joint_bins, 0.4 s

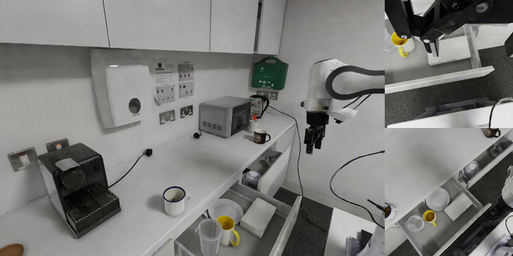R joints -6 -43 -4 -141 1 91 2, 287 -43 253, -11 7 -99, -18 -98 -5, 87. Camera 228 773 601, 61 -71 -35, -76 -65 0

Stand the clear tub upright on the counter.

135 142 138 120 138 154 136 232
